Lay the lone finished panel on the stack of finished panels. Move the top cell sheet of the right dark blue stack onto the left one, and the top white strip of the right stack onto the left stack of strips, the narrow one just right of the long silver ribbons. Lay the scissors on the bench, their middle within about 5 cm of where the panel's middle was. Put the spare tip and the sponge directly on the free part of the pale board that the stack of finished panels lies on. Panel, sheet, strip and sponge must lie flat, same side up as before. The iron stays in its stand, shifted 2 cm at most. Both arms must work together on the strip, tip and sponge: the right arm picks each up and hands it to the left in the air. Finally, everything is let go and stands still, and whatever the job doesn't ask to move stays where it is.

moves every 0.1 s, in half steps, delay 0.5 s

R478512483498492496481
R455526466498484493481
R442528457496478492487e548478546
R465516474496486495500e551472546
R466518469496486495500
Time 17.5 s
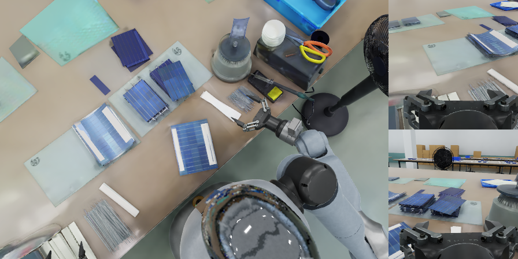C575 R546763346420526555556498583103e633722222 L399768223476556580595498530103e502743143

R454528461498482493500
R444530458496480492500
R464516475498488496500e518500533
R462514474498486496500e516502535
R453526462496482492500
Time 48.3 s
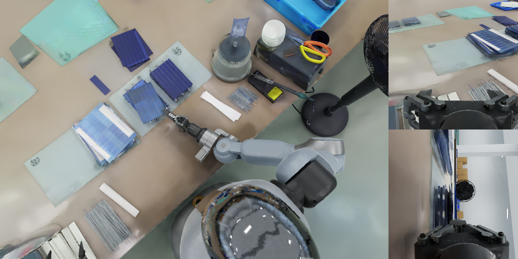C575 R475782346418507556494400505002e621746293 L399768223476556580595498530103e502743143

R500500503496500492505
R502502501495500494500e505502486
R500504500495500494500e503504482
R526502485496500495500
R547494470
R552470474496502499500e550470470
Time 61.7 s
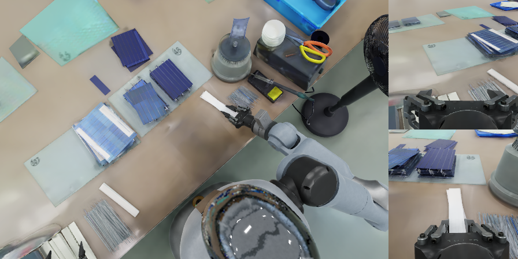C575 R537790353438558553566501575028e645724250 L399768223476556580595498530103e502743143

R480466477500482500500 L543500542500520500460
R474456475500478500500 L555500554500526500461e482468464
R484472485500486500500 L533502532499516502480e486462459
R484480485501486498500 L536506529497516500492
R475484474500482500500 L548502543500522500500
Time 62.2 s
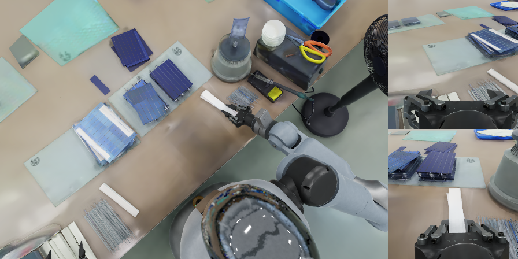C575 R536788352437558552564501577028e646723251 L400768225478556580596498528095e501742142

R469476472500478500500 L555498554500526500500
R483486482500486500500 L532498531500516500500e475472474
R482490484500486500500 L533498532502516501500e472468471
R473494472500482500500 L547506540499522502500
R467492470502478501500 L556504552500526500500
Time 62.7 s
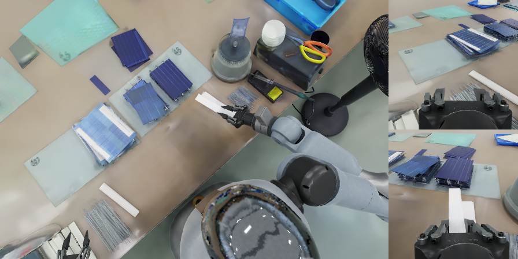C575 R530781347429558541551501586028e650719257 L412768235493556583600498509056e497737136

R480496480500486500500e507490530 L533498532500516500500
R482498484500488500500 L532498531500514500500e467482490
R472498474500482500500 L545500544500520500500e453480490
R466494469500478500500 L556502552499526502500
R480496483500486500500 L533500532502516501500
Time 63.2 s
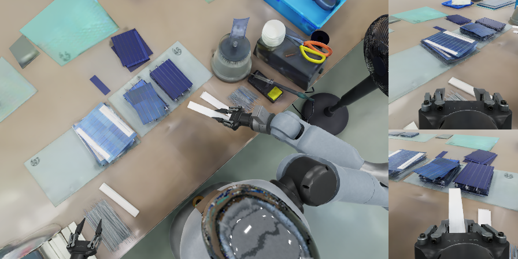C575 R524778340423557528535501594028e652716265 L423768247509556583599499490056e489732133

R480498483500486500500 L532498534502516501500
R475498474500482500500 L545500544500522500500
R467494470500478500500 L553498552500526500500e433492512
R480496483500486500500 L532498531500514500500e456488505
R481496486500486500500 L530500530502514501500
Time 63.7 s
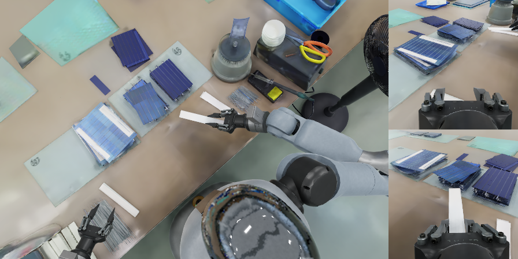C575 R518777334420558517522501598028e652715274 L433768256522556580597499475056e478730132

R475498474500482500500 L543502542502522501500
R467494470502478501500 L552500554500526503500
R479496482500486500500 L529498532499516502500
R481496486500488500500 L529498532500514500500
R475498474500482500500 L542500541500520500500
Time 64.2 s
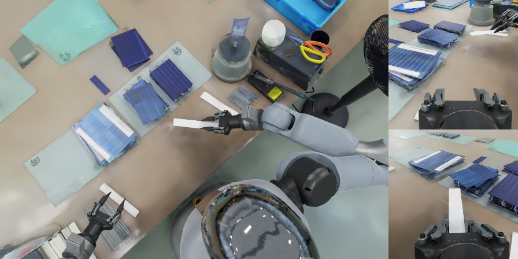C575 R512777328419558505507501600028e651714283 L443769266535555576591499458056e467729136

R468496469500478500500 L552500551500526500500
R479496484500486500500 L529500532500514500500e454498531
R481498486500486500500 L526500532500514500500e458500533
R476498475500482500500 L542502541499522502500
R469496472500478500500 L549500552500524503500
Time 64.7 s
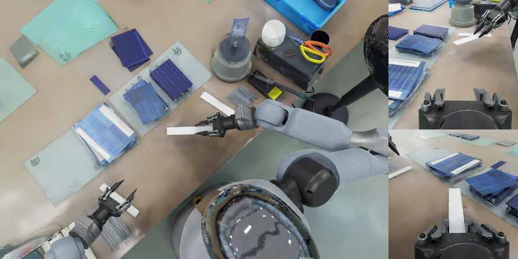C575 R506776323419558494493501600028e649715291 L453769275546556569583500444056e456731142

R482498484500488500500 L528498533502514501500
R481498488500488500500 L528498533500514500500
R474498475500482500500 L540502543500520500500e460510567
R468494476500480500500 L547498550503524500500e456508575
R479496484500488500500 L526500532502514501500
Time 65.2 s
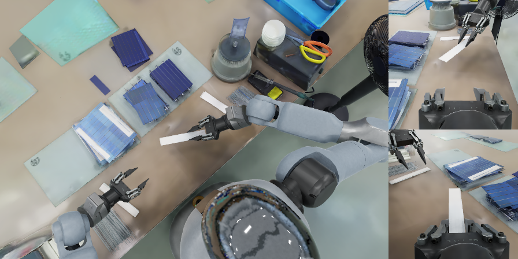C575 R499774316421557480476501597028e644718300 L464769286558556559572500430056e444733155

R483496490500490500500 L520500527499512502500
R485498484500488500500 L524502525499512502500
R482496487500490500500 L522498527500510500500e473492540
R487498488500492500500 L518500519500508500500e471484528
R489498492 L509502514500508500500
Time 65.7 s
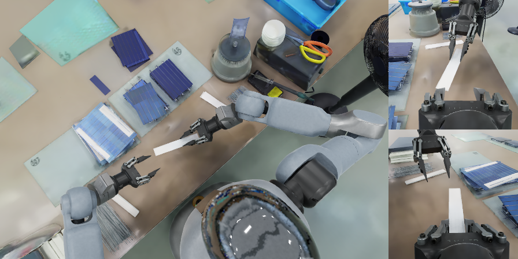C575 R494773312424557470464501593028e638722307 L473769295566556550560501420056e437736169

R490500493499496502500 L510502513500506500500
R493500492499494502500 L508500513500504500500
R494500495 L507500510500504500500e479484514
R494498495500496500500 L506500509e476478512
R493498492 L502502507499504502500
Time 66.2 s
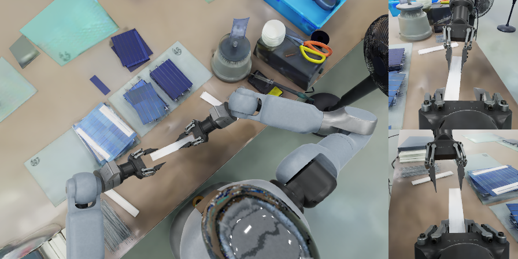C575 R491773308427558464457500590028e633725310 L479769300570556544553501415056e432736178

R492498494 L507500508
R495500494498498499500e496496509 L505500506502504501500
R498500496e497494510 Le489490504
Le490488500
L497500500
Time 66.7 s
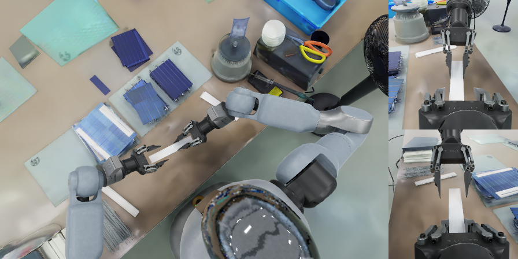C575 R489773307428558462453501588028e631726312 L481769302572556541549500413056e429734182

L499500502
hold
L502510504
L505518506
L508520506
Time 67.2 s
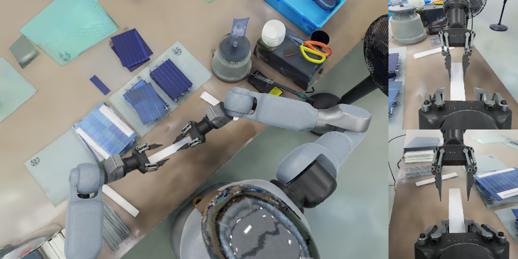C575 R489773306428558461453501588028e631726313 L482769303572556540548501412056e428734184

L508518503
L506514502e494494501
L506514502e492492501
L502512501
L503510502
L503510502
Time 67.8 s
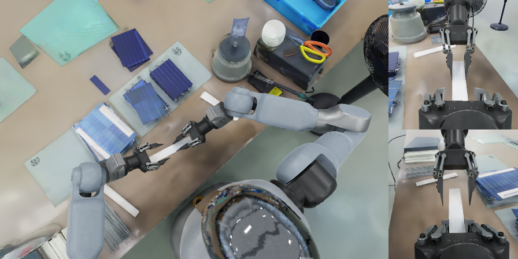C575 R489773306428558461453501588028e631726313 L483772304572556540548501412056e428734184

L503508502
L502504501498500499464
L503502500498500499464
L501502498500500500473
L500500500500498500491
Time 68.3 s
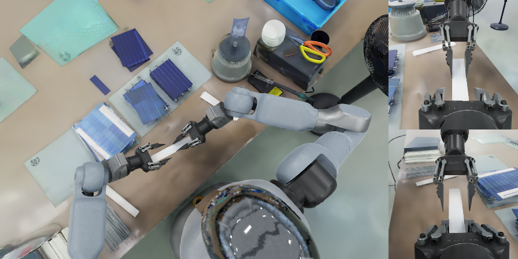C575 R489773306428558461453501588028e631726313 L483774305572556540548501412056e428734185

L500500500500498500492
L500500500500500500492
L500500500500500500492
hold
hold
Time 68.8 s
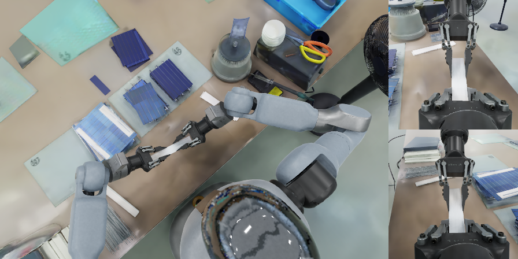C575 R489773307428558461453501588028e631726313 L484775305572556540548501412028e428734185

hold
hold
R498500499500500500522
R498500499500500500522
R500500500500500500516
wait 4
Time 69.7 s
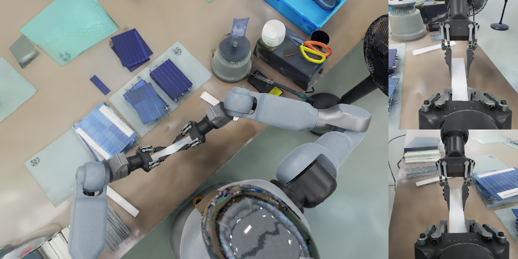C575 R489773306429558460453501588046e631726313 L484775305572556540548501412028e428734185

R520482513
R544466525
R553460532
R555472534502500497473 L483500490500490500490
R558482539504502495473 L463502480500478500490
R560486540505502494480 L458504473500474500490
R560490540503502492495 L471504476500476500490
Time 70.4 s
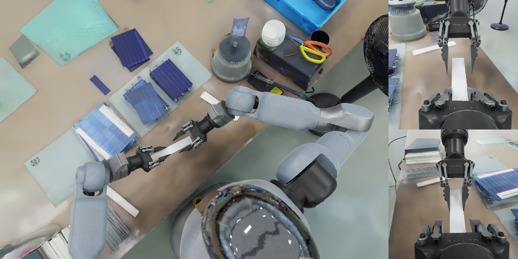C575 R493769309428557461453502588049e634721313 L484775305572556540548501412028e428734183

R560492540503500492500e525442494 L478504476498478499490
R562496544504502491500e524460485 L482504477498478499490
R560496547503504492500 L481504478500476500490
R559494544503502492500 L485504476500476500490
R560494547503504492500 L487506478500476500490
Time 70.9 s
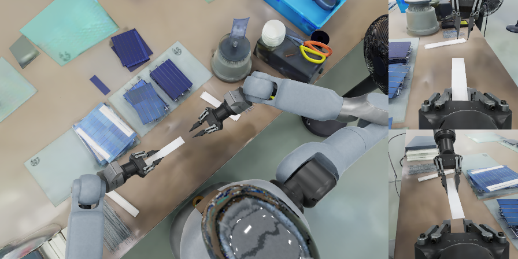C575 R508763319430561463454501589022e644704313 L475775300563556554564501423028e430730171

R558494549503504492500 L487506478500476500490
R558494549503504492500 L488506476498476499490
R558492549503504492500 L487506478498476499490
R558492549503504492500 L487506478500476500490
R558494549503504492500 L487506478500476500490
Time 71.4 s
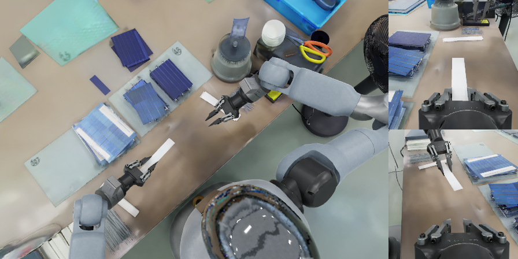C575 R523761330434567466455501589022e648698308 L469776296549556567580501440028e434724157

R558492549505504494500 L490506477500478500490
R560492547503504492500 L488504479500478500490
R560492547502504494500e508472499 L488504479498476499490
R560492547504502495500e509464502 L488504479498476499490
R562494547504502491500 L488504479500476500490
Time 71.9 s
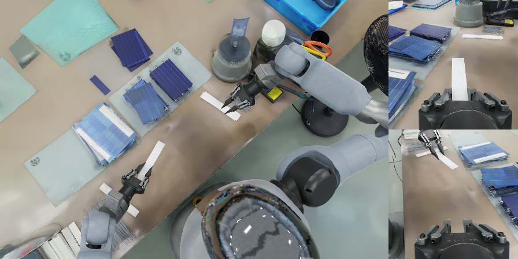C575 R537759340438572469457502590022e651699303 L464778291534556575591501458028e438717147

R560494547504504491500 L488504479501476498490
R558492549503504492500 L488506479501478498490
R558492549503504492500e503468510 L486506479500476500490e536502475
R559494552503502492500e503462512 L486504479500476500490e544510475
R560496547503502492500 L488504479500476497490
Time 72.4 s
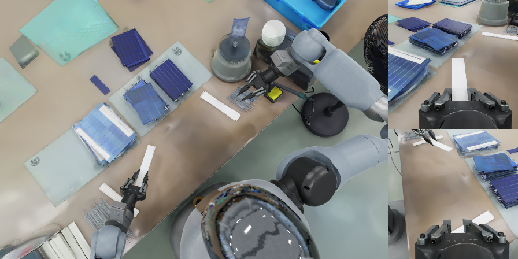C575 R552757351442577472459501591022e652695302 L459779286516557581598501480028e442712139

R558500549503504492500 L486506479500476497490
R556500552504504491500e498472516 L486506479500476500490
R556500552504504491500e496466519 L484504481500476500490
R556502552503504490500 L486502482501474498490
R556506552502504491500 L484504481500474500490
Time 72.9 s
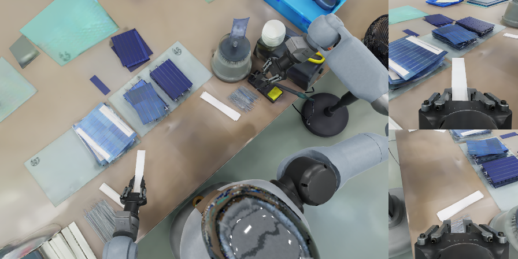C575 R566755363447581476460501592022e652690304 L454780281498556583600501502028e450711133

R552504554503504492500 L487506480500476500490
R555508554503506490500 L487506480501476498490
R552510554503506490500 L486506479501476498490
R549510554503504490500e486472529 L486504479498476499490
R552514554503504490500e483472532 L484504481498476499490e560526497
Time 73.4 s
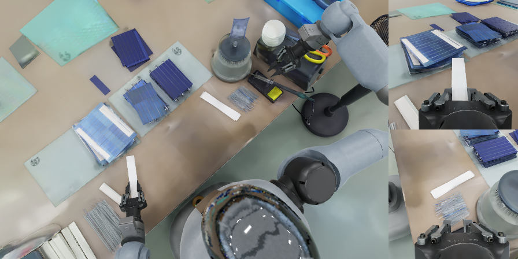C575 R580755376452586480463501593022e651685308 L449781276479556580597501525028e461714129

R552516557503506490500 L486504482501476498490e563528500
R549514552503506490500 L487506480501478498490
R532510534502504494500 L494504488500486500490
R525508526501502496500 L494502491500488500490
R525510526502502494500 L492502491500488500490
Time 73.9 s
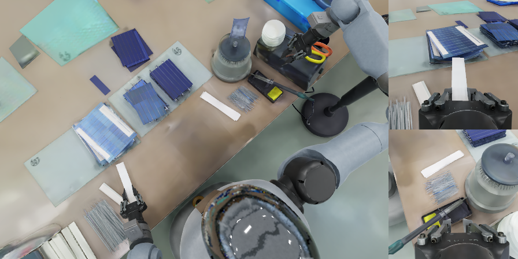C575 R592757389459590484466501594022e648681314 L444783271462556573589501545029e472719127

R522508527502502494500 L492502491500488500490
R520508520 L495502494500490500490
R517506518500502497500 L495500496500494500490
R515504514 L495500496500494500490
R509504512501502498500 L495500496
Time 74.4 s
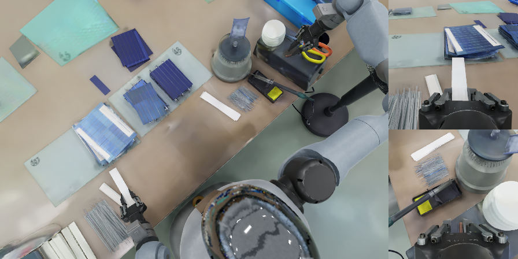C575 R601760399464593488470501595022e644678320 L441784267451556566581501559029e483724128

R508504509 L498500499502496501490
R508504509500500497500 L497500498
R508504509 L497502498500496500490
R507504508501500498500 L496502495
R506504505 L498502499500496500490
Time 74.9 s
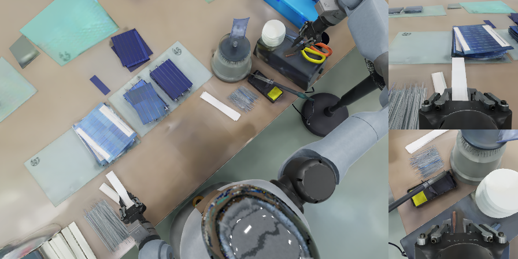C575 R604761403466593489471501596022e642677323 L440784266447556564577501564029e486726128

R503502502
hold
hold
hold
R496510492 L492506491500490500490
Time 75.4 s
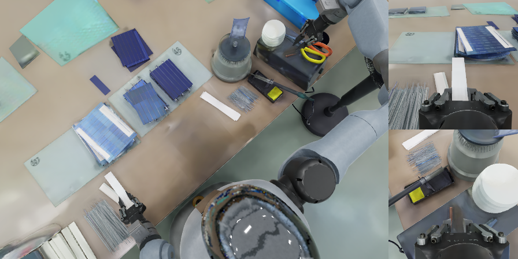C575 R606761405467594490472501596022e641676324 L440784265445556562575501566029e488727129

R492518487498502499500 L484512481500478500490
R492524481 L484516478501474498490
R495522484 L486514482501476498490
R497514488 L491510488500484500490
R499510494 L498512496500492500490
R500510497 L497514498500494500490
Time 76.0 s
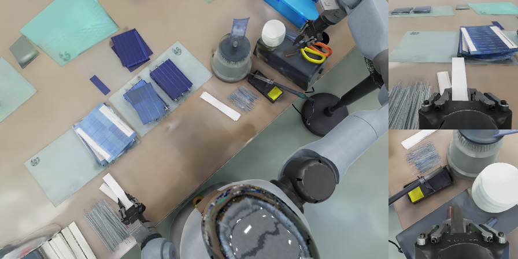C575 R605763403467594490472501596022e641677323 L437786263439556556568501573029e492729130

R500510497 L497514498
R498508499 L497512498500496500490
R498508499 L498512496
R498506499 L500510497501496498490
R498506499 L500510497e517506508
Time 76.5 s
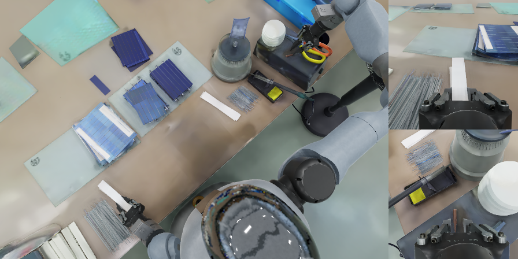C575 R604767402467594489473501596022e642677322 L435788260434556549560501580029e499733133

R498506499 L498508499500496500490
L498506496
hold
hold
hold
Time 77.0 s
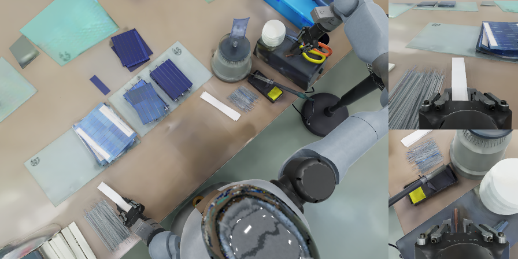C575 R604768401467594489473501596022e642677322 L435791260433556548558500581029e500734135

R497502500 L500500500500500500518
R499504502 L500500500500500500518
R500502500500500500477 L504488498500500500514
R503502500501502498477 L506478495500500500505
R503502500501502498487 L508476496
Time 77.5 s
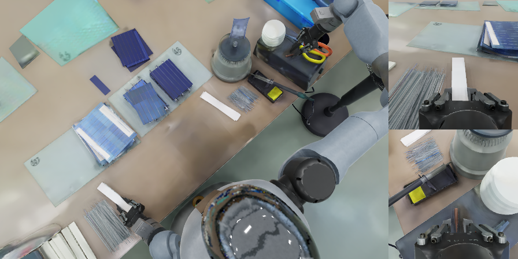C575 R604769401467594489473501596022e642677323 L435792259432556547557501582030e502735135

R503500500500500500495 L508480496
R503500500500500500495 L505484496
R503500500500500500495 L505486496
L505488496
L505490496
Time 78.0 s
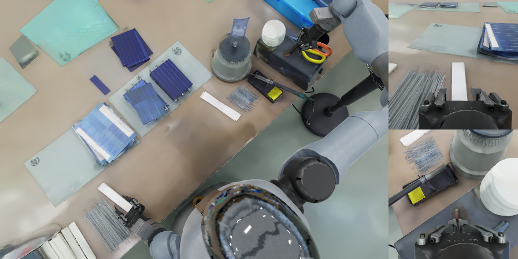C575 R604769401467594490473501596005e642677323 L435788259432556547557501582045e503734134

L504490498
L504490498
L504494498
hold
hold
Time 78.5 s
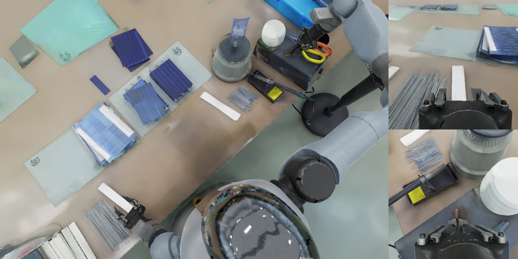C575 R604769401467594490473501596005e642677322 L436785258432556547557501582046e503733134

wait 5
R490472493 L508486513500514500500
R482444487 L515474526500528500500
R476446492 L510474520500522500500
R463464480 L514476521500524500480
R454476461 L523476530500532500480
R457482468 L513480520500524500485
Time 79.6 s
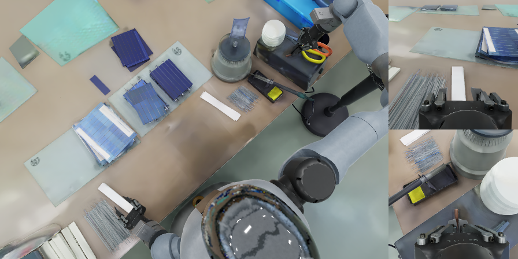C575 R605768400469594489473502596005e643677321 L438784259434556550561501580046e500731132

R454486465 L514486521500520500500
R450490457 L524488525499526502500
R451492458 L521488526499524502500
R451492458 L518490526499524502500
R446492455 L524490531500528500500e428478503
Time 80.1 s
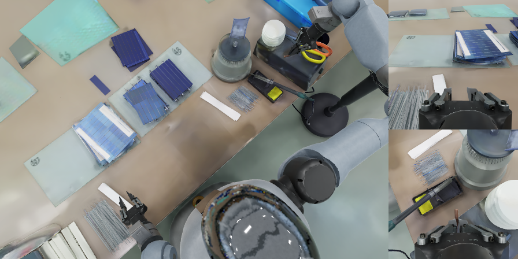C575 R596759393468594489473502596005e647680315 L443778266449557565579501561026e487724127

R450492460e509490484 L519490524499524502500e431478506
R450494460e507486488 L520490527499526502500
R449498452 L527492530500530500500
R454498455 L518492526500524503500
R451498458 L519494524499522502500
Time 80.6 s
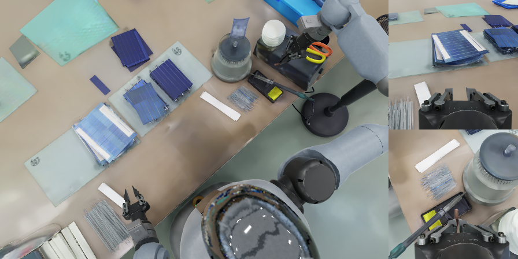C575 R585758382468594490473501596005e650682310 L449776272465557574591501541026e474719127

R446500455 L526494529497528500500e434486525
R452502457499498502495 L518494526499524502500e434482525
R452504457498496503495 L518494526499524502500
R446506455e499486502 L527494530499528502500
R451506458e498484506 L518494526499524502500
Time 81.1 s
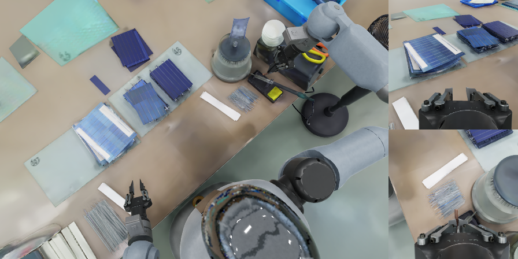C575 R575757374468594490473501596005e652681307 L456774278482558580598502521026e460715129

R451508458499496502495 L516496525499524502500e452494531
R445508456 L521496528499528502500e448496539
R450508460499496502495 L515494526499524502500
R448510459498494503495 L515494526499522502500
R445512456 L523492530499526502500
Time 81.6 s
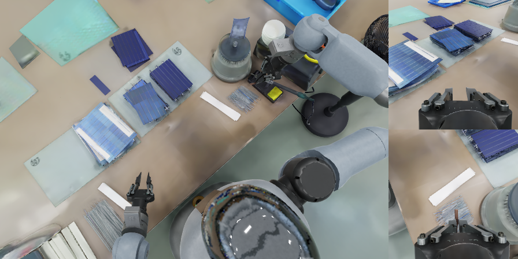C575 R562758363466594489472501596005e652680307 L463772285501559581600502497026e447714136

R451510458 L518492529499524502500e467510540
R451510458499496502495 L516492529500524503500e464508545
R445512456498496503495 L520494530499528502500
R451510458 L517494528500522500500
R451510458499496502495 L514494531500522500500
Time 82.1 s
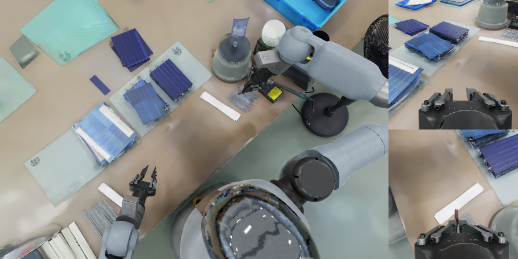C575 R548760353464593488470501595005e650678311 L471771292522560577596502471026e438716146

R446512455 L523496530499528502500e466516562
R452510457499496502495 L514492531499522502500e466506559
R452510457498496503495 L516492529499524502500
R448512456 L524494531499528502500
R454512458497496500495 L516494529499522502500
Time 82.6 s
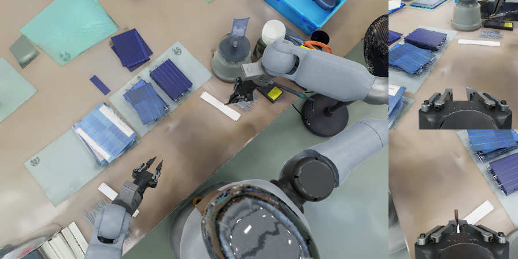C575 R536763344462592487469500595005e646677317 L478769298539561569586502449026e431721158

R454510458497494500495 L516494529500522500500
R450512457 L520494533500528500500e472498577
R454512458499496502495 L517494530499524502500e473492572
R454512458 L514492531499522502500
R453512460499496502495 L521494528499524502500
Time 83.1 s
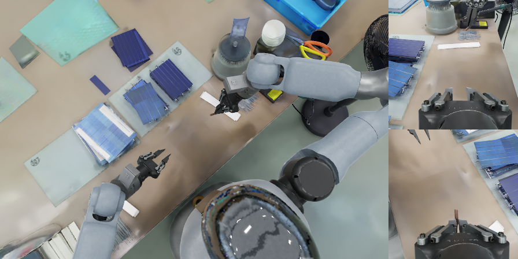C575 R523765334460591485466501594005e639676326 L485768304554562557572502431026e425724174

R456508462 L516494529499522502500
R477506478 L506496519500512500500
R482504481 L502496517500510500500
R478504483499500502495 L509498512499512502500e490486537
R477504480 L510494517502510501500e488484539
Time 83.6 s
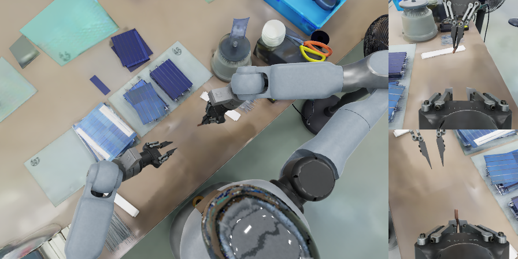C575 R512767325459590484464501593005e631675334 L491767310564563544556501417026e421725189

R482504484 L505496514500508500500
R485504486 L504498511498508499500
R488502489 L503496510500506500500
R490502490500498500495e479480512 L501498508500504500500
R490502490e476474512 L502496507500506500500
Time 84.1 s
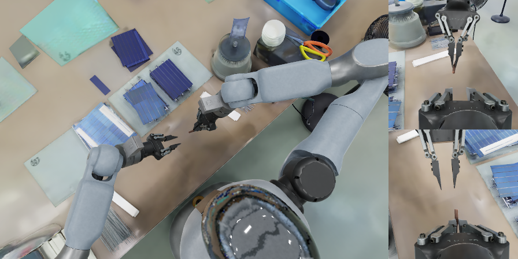C575 R505769320458589483464501593005e623672340 L494766314569563536545501411026e419724200

R492502494 L504498508e493486520
R490502493 L503496510502504501500e492484517
R492500494 L501498506
R496500495e485482506 L499496504
Re489482504
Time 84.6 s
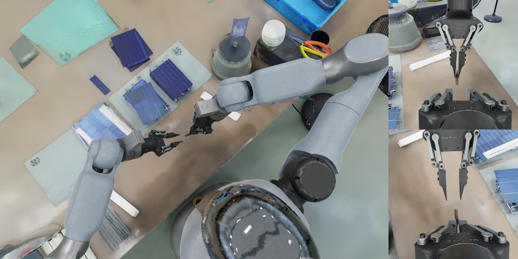C575 R503769318458589483463501593005e619671343 L495766315571563532541500409026e418723204

hold
hold
hold
hold
hold
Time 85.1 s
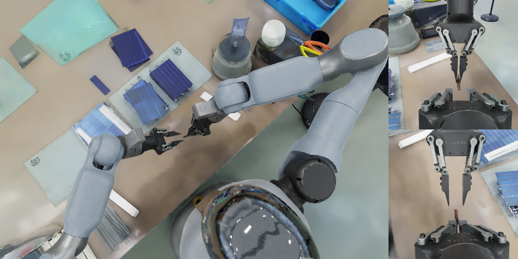C575 R501769317458589483463501593005e616668344 L496765316571563531539501408026e418721207

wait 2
L506506502
L509512504
L510514503
L509514502
L509510502
L509510502
L509512502e497494508
L509512502e497492508
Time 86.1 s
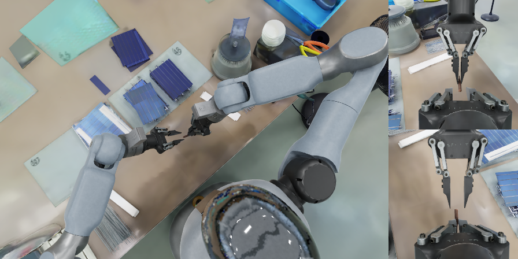C575 R501769317458589483463501593005e615667344 L497766317571563531539501408026e418722208

L502506501499502502474
L500500500500500500474
L500500500500500500483
hold
hold
